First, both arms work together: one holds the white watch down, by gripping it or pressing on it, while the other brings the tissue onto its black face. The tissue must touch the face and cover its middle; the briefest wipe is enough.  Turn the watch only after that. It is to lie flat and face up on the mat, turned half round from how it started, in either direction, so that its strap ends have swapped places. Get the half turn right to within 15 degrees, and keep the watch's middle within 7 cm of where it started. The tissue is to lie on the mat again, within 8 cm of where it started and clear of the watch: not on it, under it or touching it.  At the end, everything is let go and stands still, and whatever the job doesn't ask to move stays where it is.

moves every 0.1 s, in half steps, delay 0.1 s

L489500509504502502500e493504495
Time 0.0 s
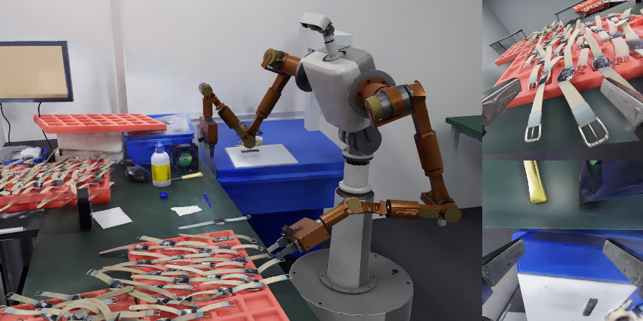C520 R464698803501600499470501595084e510690829 L520698578414539468479531593084e665683618

L460500542515506505500e471514485
L422498581529510509500e441526469
L390490618543518510500e410536454
L374484651549524508500e384538442
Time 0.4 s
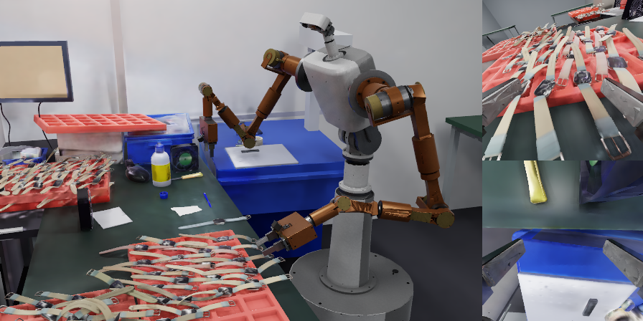C520 R464698803501600499470501595084e510690829 L509698589411540478483515597084e656686613

L369478679554528504500e360534433
L378474695554530496500e340522427
L394476696549532487500e324508424
L416484688541532478500e316488424
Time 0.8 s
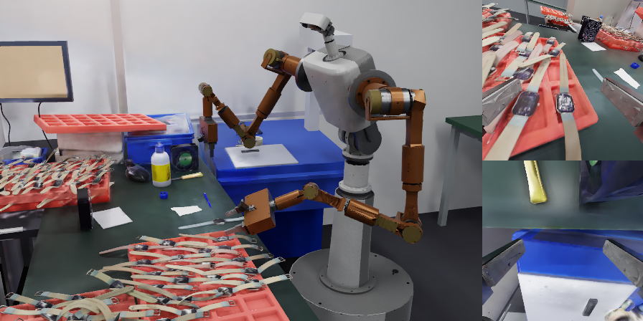C520 R464698803501600499470501595084e510690829 L483694627410542513502474597084e627691600

L441496664531526468500e315468427
L460510632521520463500e324450433
L475522593511514461500e339434438
L483530551500506460500e354424444
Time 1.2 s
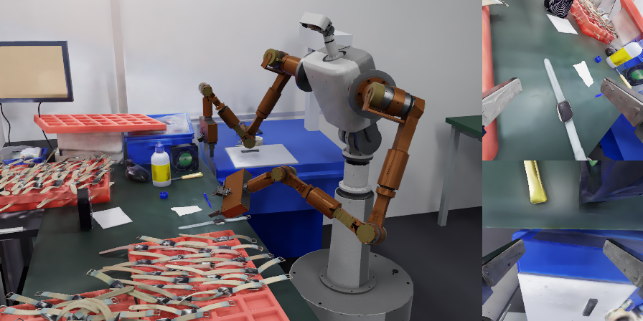C520 R464698803501600499470501595084e510690829 L472695658427557538507452587084e590684585

L487530519494498463500e375420452
L489528494491492468500e398422461
L492522478491490474500e423432469
L493516474492490481500e446448478
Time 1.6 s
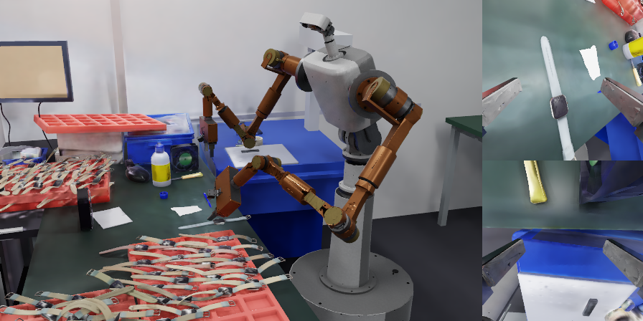C520 R464698803501600499470501595084e510690829 L470701661444575534492454588084e566669575

L497510484494494490500e471468488
L499506496e490488495
L503504503
L505506503
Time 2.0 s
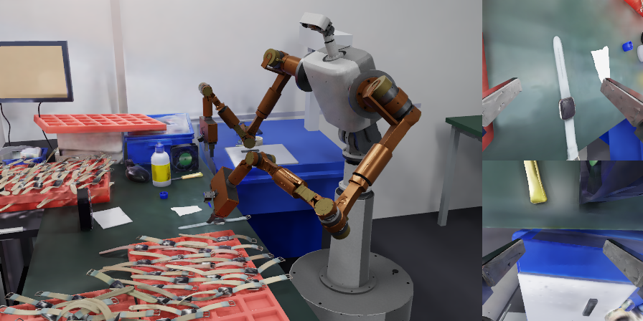C520 R464698803501600499470501595084e510690829 L468702658448580529486458590084e560662573

L504506502
L503504503
L503504503
hold
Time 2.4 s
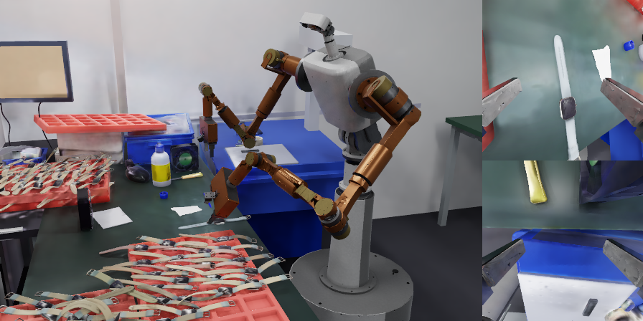C520 R464698803501600499470501595084e510690829 L469703658448580529486458590084e560662573

hold
hold
R496502495e502500499
R486508481498494504500e503502495
R475516461496490511500e506504489
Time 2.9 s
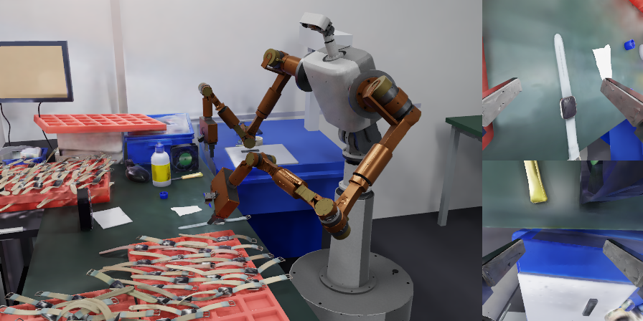C520 R463698802501600499469501595084e510690828 L469703658448580529485458590084e560663573

R463522439495486515500e507504484
R456526419492480518500e507504478
R452528399489476520500e508506475
R451528379487474525500e509506471
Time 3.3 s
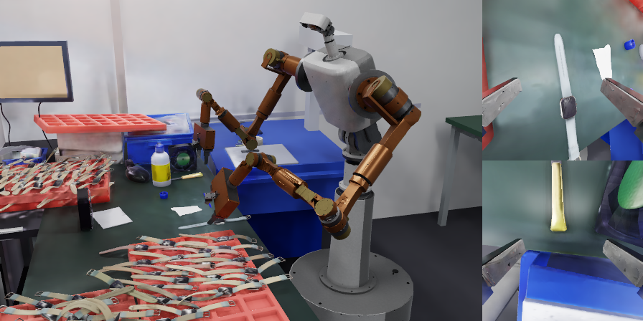C520 R455703788489599494458501591084e512690826 L469703658448580529485458590084e560663573

R459524366487474525500e509506468
R500500500500500500500
R500500500500500500500
R478508477501502510500
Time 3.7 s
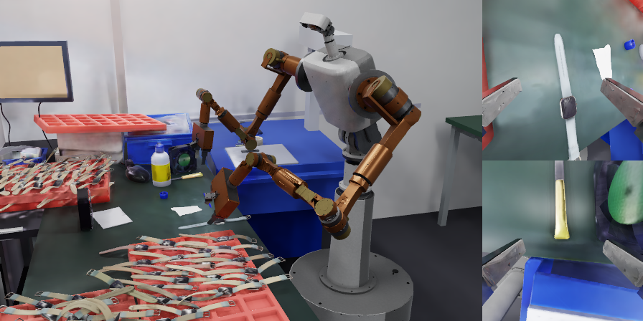C520 R453702787486599494460500592083e511690825 L469703658448580529485458590084e560663573

R490500495
hold
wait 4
R502488499498498501500
R503476500497496503500
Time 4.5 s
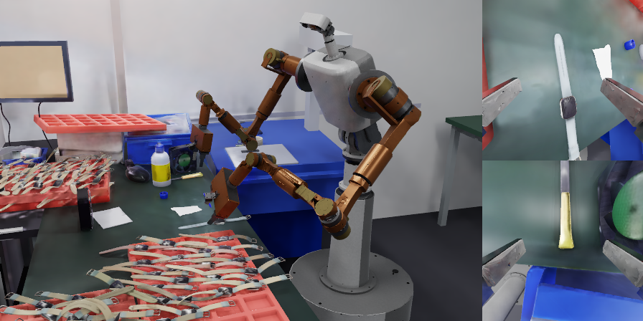C520 R451702785483598494461499592083e511691823 L469703658448580529485458590084e560663573

R504472502497494503500
R504480502
R501478502500496503500
R500474503498496504500
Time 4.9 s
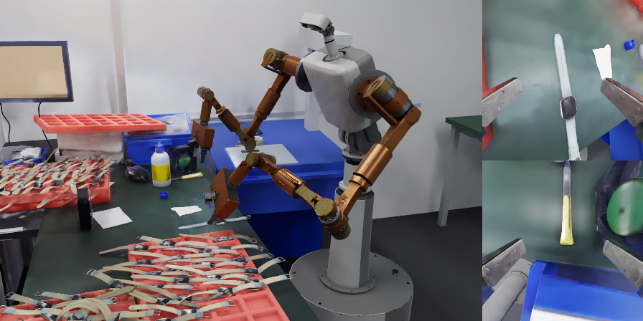C520 R452698785482598492458500591083e509690823 L469703658448580529485458590084e560663573

R500472506498496504500
R500472506498496504500
R500472506498496504500e476490515
R498472507497494503500e475488517
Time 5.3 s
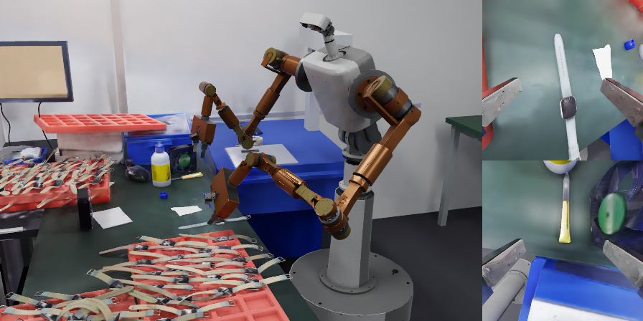C520 R452692786479597490456500590083e506689824 L469703658448580529485458590084e560663573

R497482505
R492488509500498503500
R489488518500496503500
R487488522498494504500
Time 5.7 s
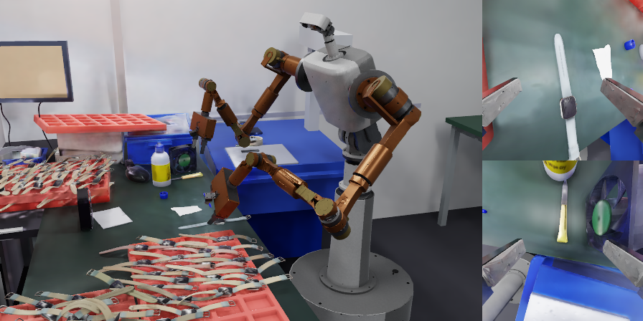C520 R451688787478597488453500588083e503687826 L469703658448580529485458590084e560663573

R484488522498496504500
R484488522497496503500
R484488522497496503500e489490533
R486496523498496504500e494492539
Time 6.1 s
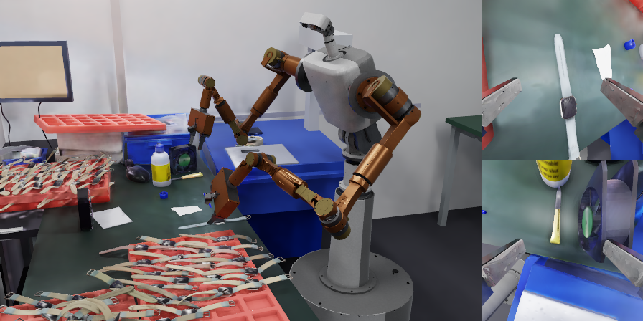C520 R448685792476596485450500586083e501686830 L469703658448580529485458590084e560663573

R487502525
R489502520498496501500
R487502519498496501500
R489502518500496503500
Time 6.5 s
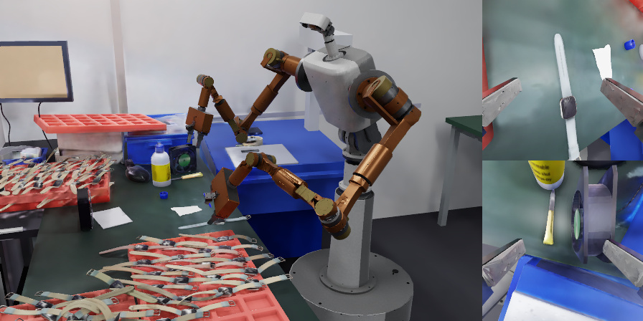C520 R445685796474595484448500585083e501685837 L469703658448580529485458590084e560663573

R492502515
R493502514498498501500
R493502514e504496526
R494502511498498501500e502494527
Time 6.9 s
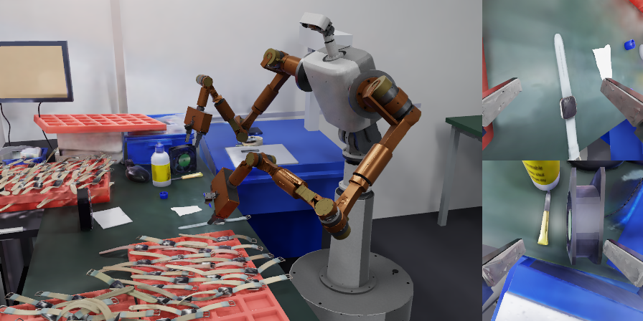C520 R443685799473595483446500584083e502685840 L469703658448580529485458590084e560663573

R494502511
R495502510501498502500
R497500508
R497502508498498501500
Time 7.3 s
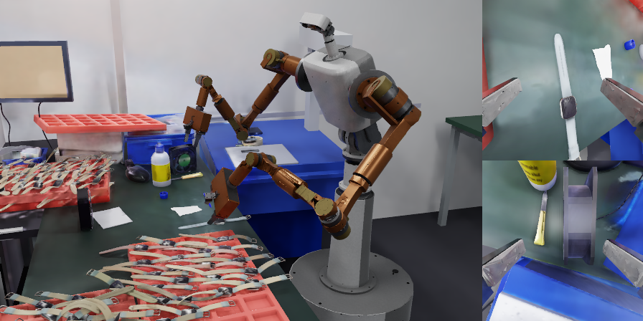C520 R442686801473595482445500584083e503684844 L469703658448580529485458590084e560663573

R495502507
R497502505
R497500505
R497500505500498500500e501494520
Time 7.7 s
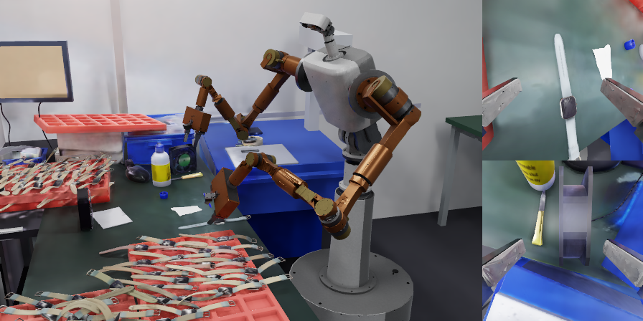C520 R441686802472594481445500583083e503684845 L469703658448580529485458590084e560663573

R497502505e501494523
R497502505
R498500504498498501500
R498500504
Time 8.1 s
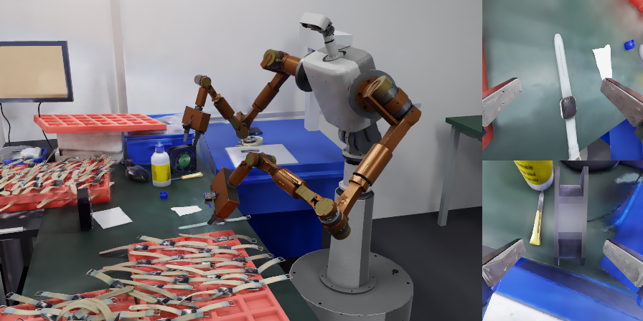C520 R441686803472594481444500583083e503683848 L469703658448580529485458590084e560663573

R498502504
R498502504
R498500504
R497500505
